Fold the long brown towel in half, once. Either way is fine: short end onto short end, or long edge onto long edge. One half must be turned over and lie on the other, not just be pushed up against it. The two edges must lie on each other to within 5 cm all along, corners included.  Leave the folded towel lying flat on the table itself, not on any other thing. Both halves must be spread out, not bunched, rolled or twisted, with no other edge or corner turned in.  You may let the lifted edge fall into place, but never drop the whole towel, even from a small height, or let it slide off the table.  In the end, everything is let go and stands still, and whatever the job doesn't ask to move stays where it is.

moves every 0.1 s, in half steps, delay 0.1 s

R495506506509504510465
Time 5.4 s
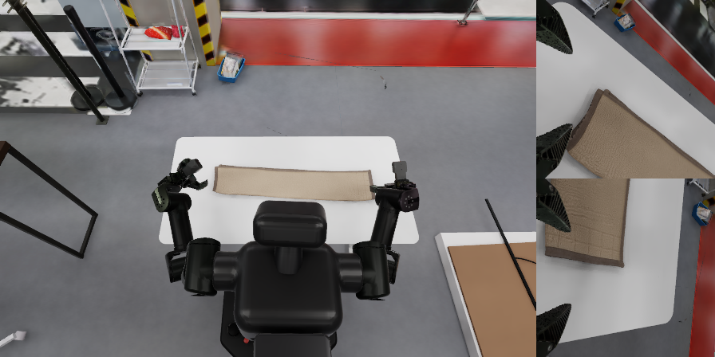C560 R627811416498580560600496508095e587770312 L417807437534570563557538427095e423770314

R491510511518510518465
R488518510521512523469
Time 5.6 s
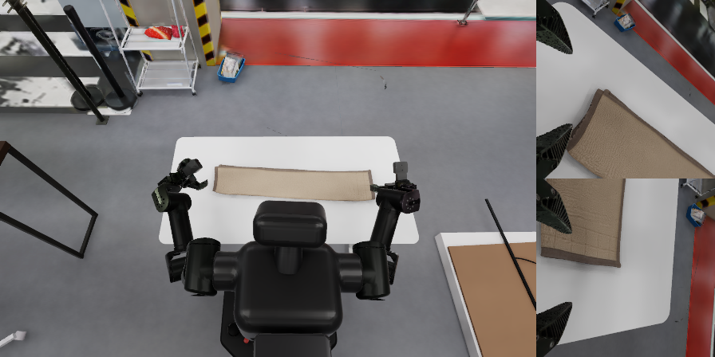C560 R627811418497577563600499506085e585770312 L417807437534570563557538427095e423770314

R486520510521512523482
R490520507521512523495e475512480
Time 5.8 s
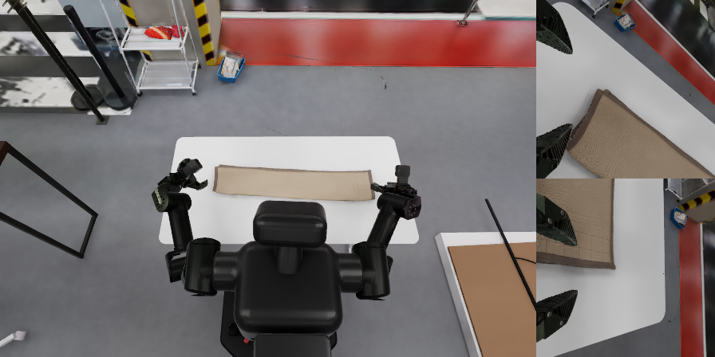C560 R626812419493571570600506503063e581772311 L417807437534570563557538427095e423770314

R488518508522512525500e482510476
R493520504521512523500
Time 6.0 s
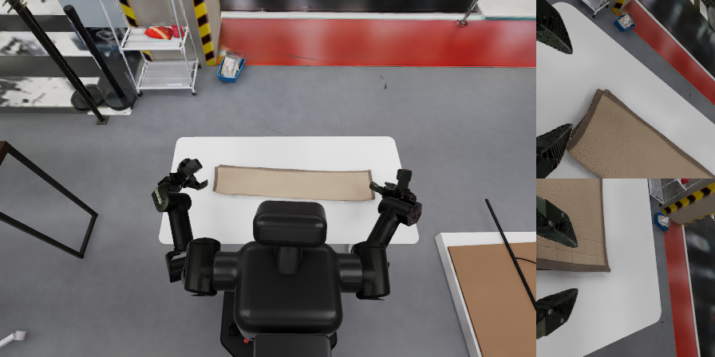C560 R624813421491565576599515500061e578773310 L417807437534570563557538427095e423770314

R490520507521512523500
R488520508519512522500
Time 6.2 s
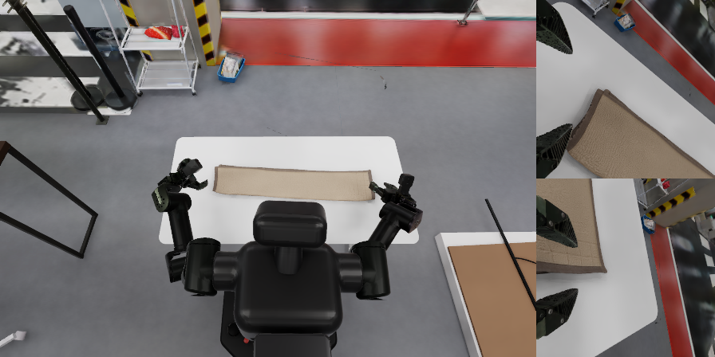C560 R624815422489557581597522497061e575774308 L417807437534570563557538427095e423770314

R492514509516510518500e497504482
R492508509513508517500e510504476
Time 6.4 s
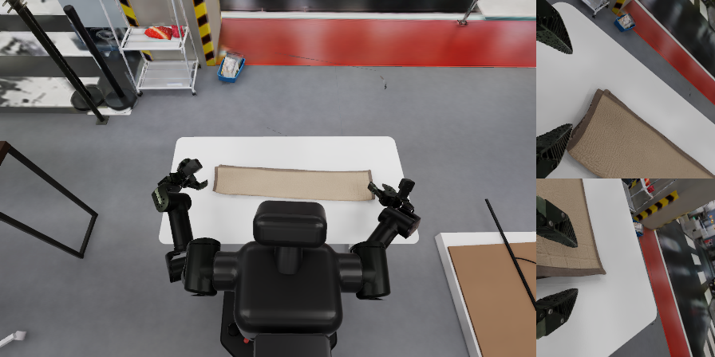C560 R623816423489551585595530495061e573774308 L417807437534570563557538427095e423770314

R496514501512506513500
R495514504512506513500
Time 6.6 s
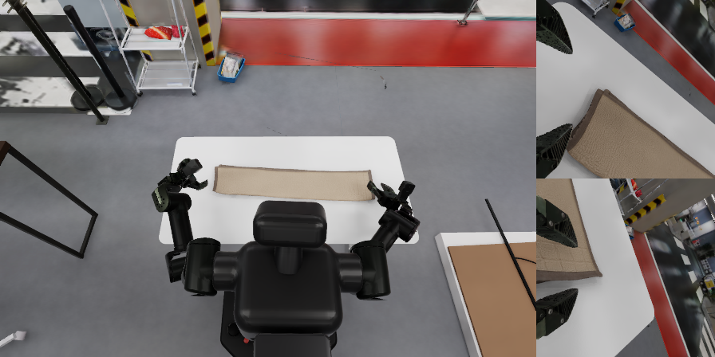C560 R622816424488546588594535494061e573775306 L417807437534570563557538427095e423770314

R493516504513508515500
R495506506509506510500e511502480
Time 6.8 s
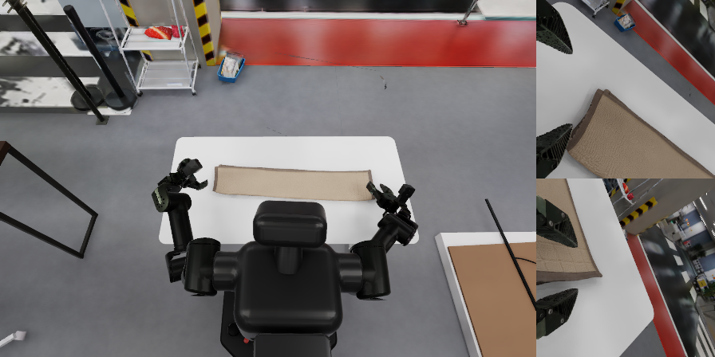C560 R622818424488541590592539494061e572775305 L417807437534570563557538427095e423770314

R494504502e518500478
R500506494
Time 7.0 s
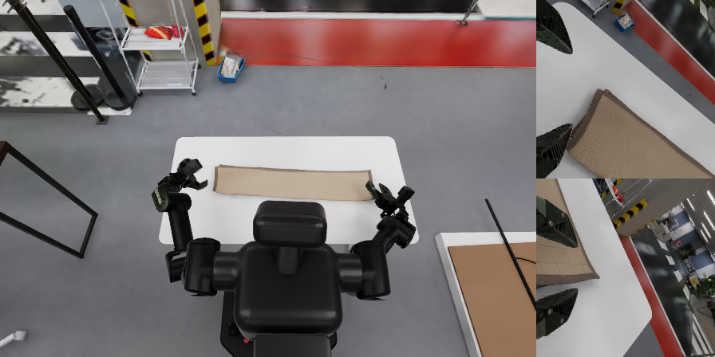C560 R621818425489538592590542493061e573775304 L417807437534570563557538427095e423770314

hold
hold
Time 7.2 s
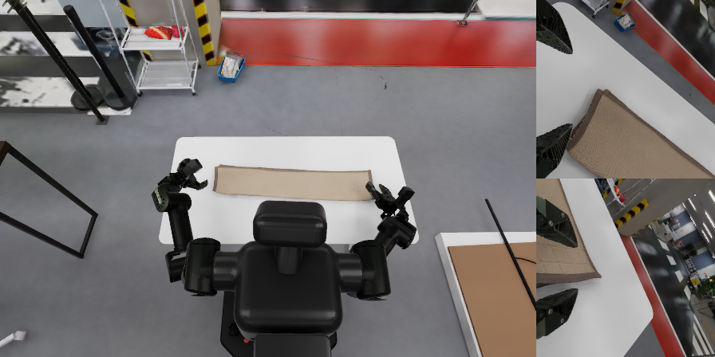C560 R621818424489538592590542493061e574775303 L417807437534570563557538427095e423770314

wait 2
R496522495500500500490
R495540489500500500490
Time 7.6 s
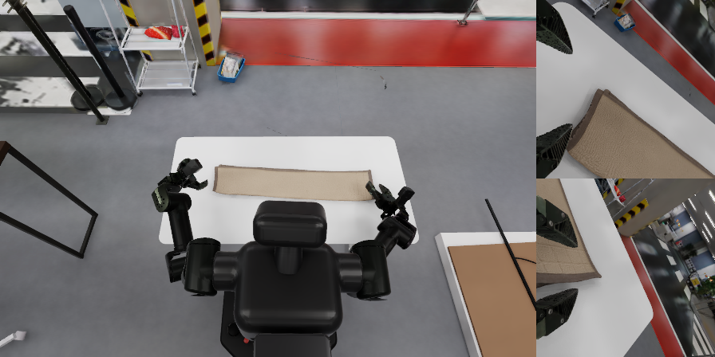C560 R621819424489538592591542493060e574775303 L417807437534570563557538427095e423770314

R493548490499498502491e520498482
R494540495e528496483
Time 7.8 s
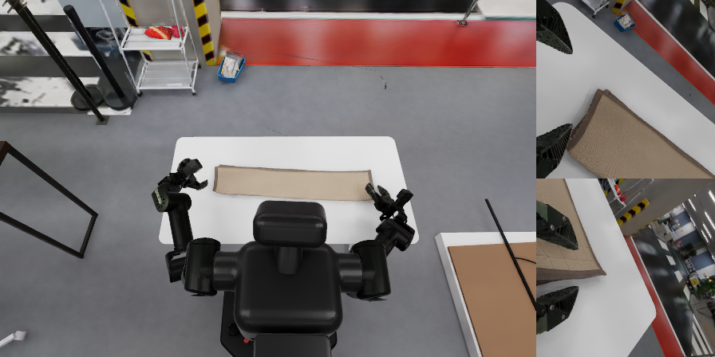C560 R621823424489538592590542494053e574775302 L417807437534570563557538427095e423770314

R503532495498500499460
R499526498498500499460
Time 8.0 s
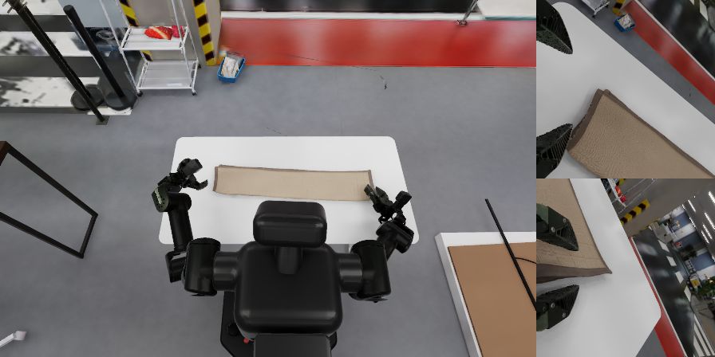C560 R621826423488538592590542494047e577775301 L417807437534570563557538427095e423770314

R498514499500500500460
R499510498498500501475e514498492
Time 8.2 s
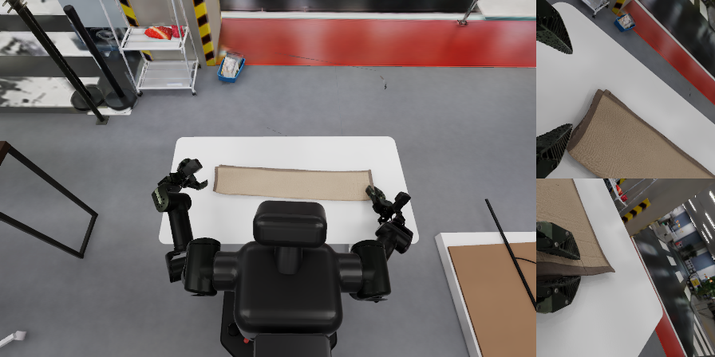C560 R621828423489538592591542494022e577775301 L417807437534570563557538427095e423770314

R499510496498500501482e514498490
R498510494498500499483
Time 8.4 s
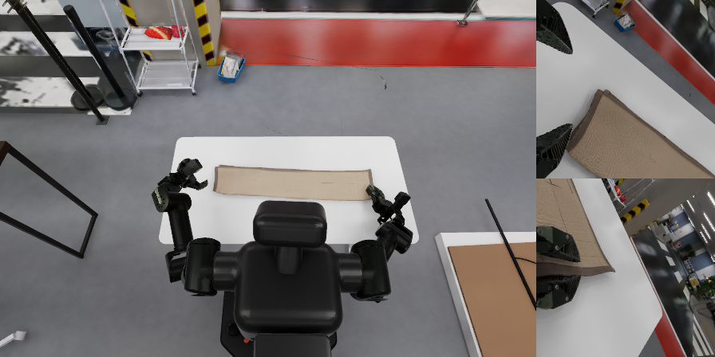C560 R621828424489537592590542494018e578774300 L417807437534570563557538427095e423770314

R498508494498500501483
R499504496
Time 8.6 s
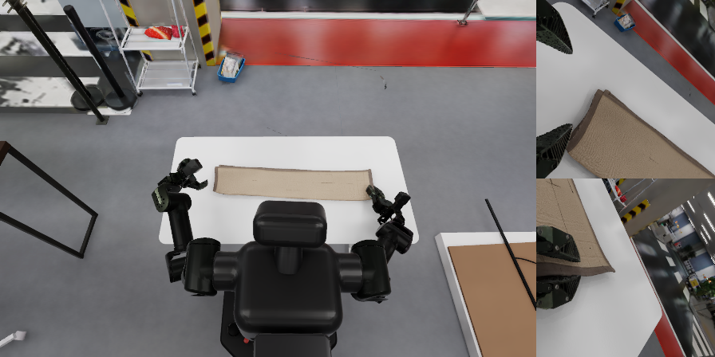C560 R621828424489537592590542494018e579774300 L417807437534570563557538427095e423770314

R503484495498500499490
R507466496496500495490e525496472
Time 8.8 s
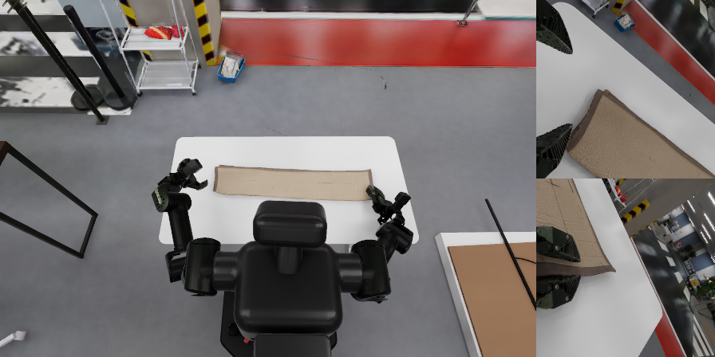C560 R621827423488538592590542494017e579774299 L417807437534570563557538427095e423770314

R518434499499500490490e535492463
R526418496500498485487
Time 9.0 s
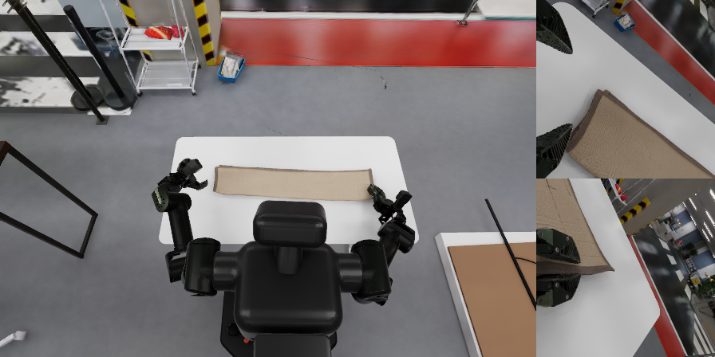C560 R622823423490539591591541493013e581774297 L417807437534570563557538427095e423770314

R531404499501500481489
R532400501500500479490
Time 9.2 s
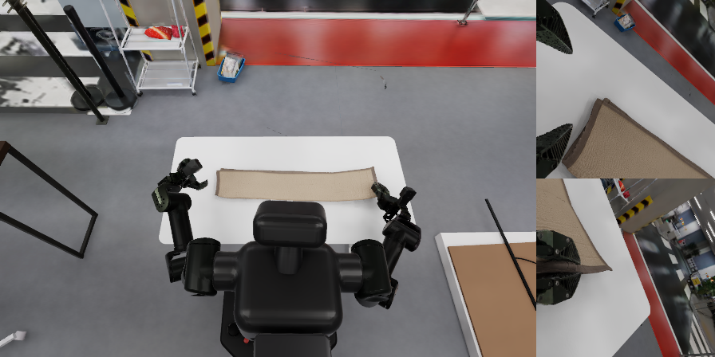C560 R624816422491541591593536493011e584773294 L417807437534570563557538427095e423770314

R520432503502498487490e530490487
R509472503503498495490e520494490
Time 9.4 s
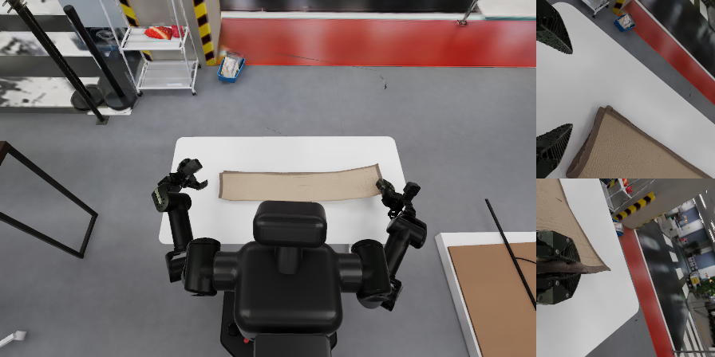C560 R627807422494541591595530493010e586773293 L417807437534570563557538427095e423770314

hold
R496498501
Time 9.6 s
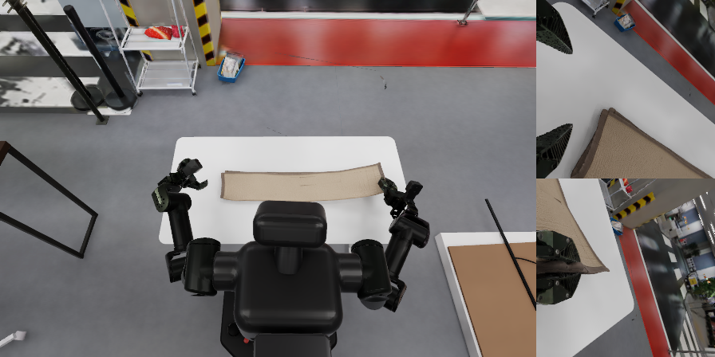C560 R628805422494541591595529493010e588772292 L417807437534570563557538427095e423770314

R497496503
R497494503
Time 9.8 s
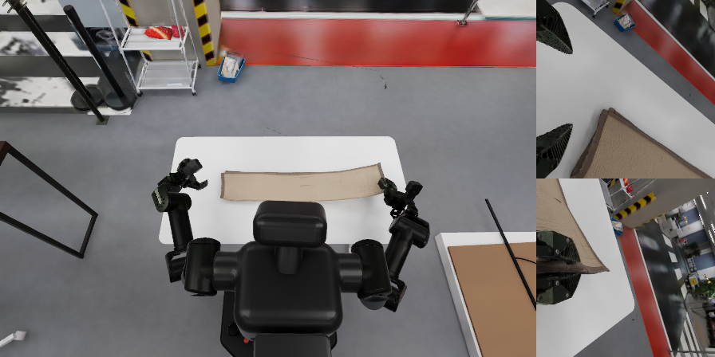C560 R628806422494541591595529493010e588772292 L417807437534570563557538427095e423770314

R499494502
R499496502
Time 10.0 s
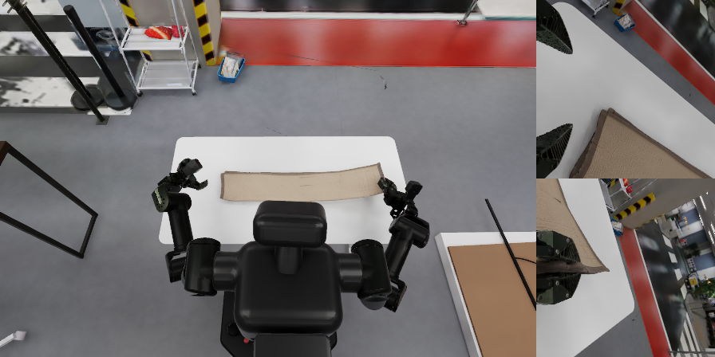C560 R628805422494541591595529493010e588772292 L417807437534570563557538427095e423770314

hold
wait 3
R521468508501500496490
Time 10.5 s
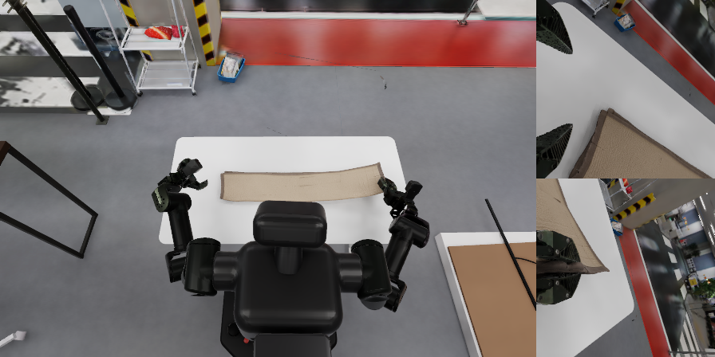C560 R628805422494541591595529494010e588772292 L417807437534570563557538427095e423770314

R543438519500498492490
R562406527501496489490
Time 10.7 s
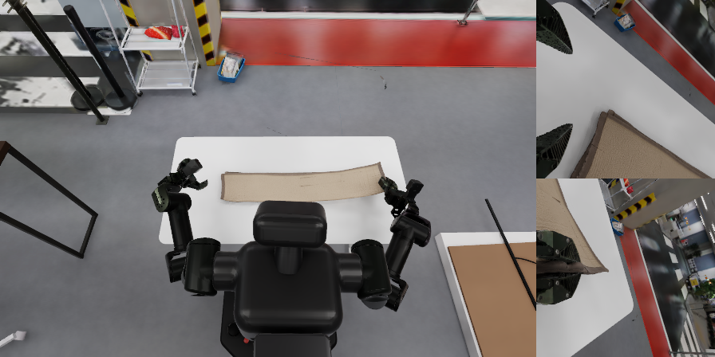C560 R630802423494541591596528494010e590771293 L417807437534570563557538427095e423770314

R565398531502494487490
R566394533502494485491
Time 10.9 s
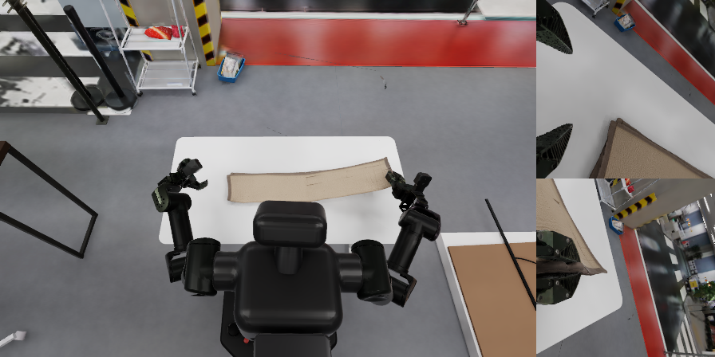C560 R635793426494541591597524496010e596768296 L417807437534570563557538427095e423770314

R563398531500496485491
R555392532502494485491
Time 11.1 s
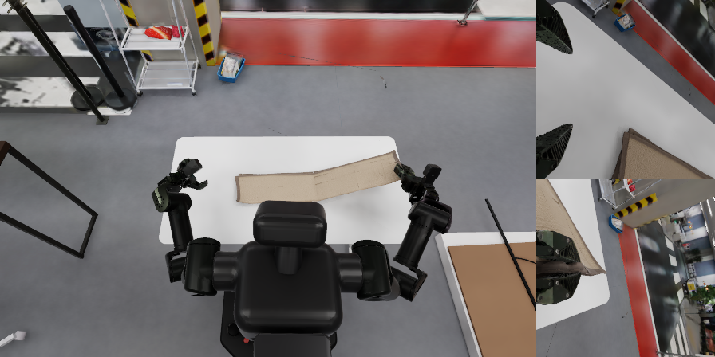C560 R642783429494542591598519498010e603764300 L417807437534570563557538427095e423770314

R547390532501492483491
R538388530501494481491
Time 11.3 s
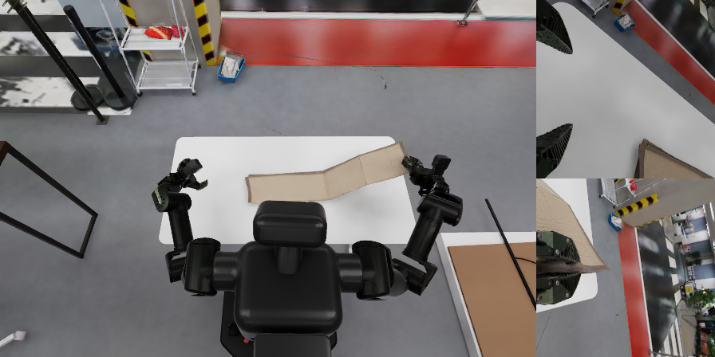C560 R647772432494541591599514501010e609758304 L417807437534570563557538427095e423770314

R531384528502494479491
R484400517503492476491
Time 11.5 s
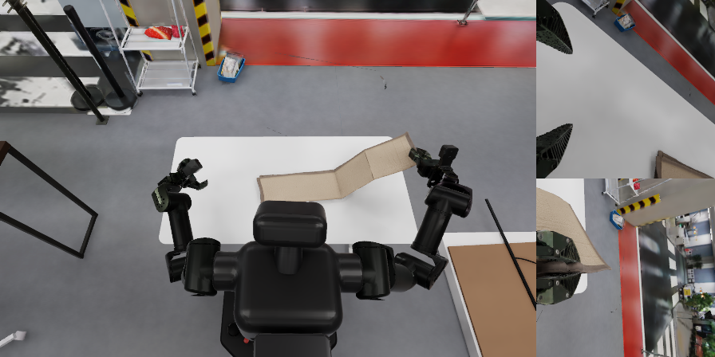C560 R650761435494542591600507503010e614753308 L417807437534570563557538427095e423770314

R445418510503492474491
R421456502501492477491e486514502
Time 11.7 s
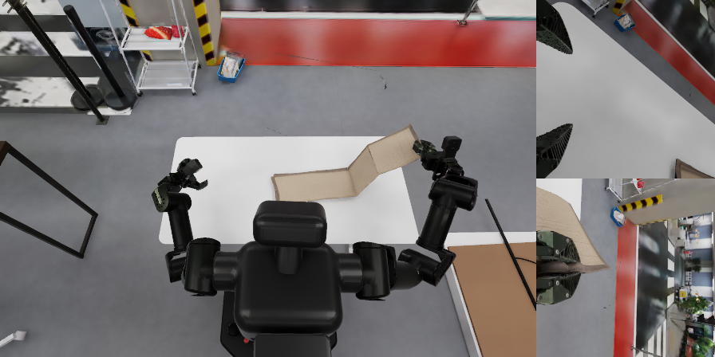C560 R648751437496541591600498506010e617750309 L417807437534570563557538427095e423770314

R426480497503494480491e479524498
R422496496502494485491
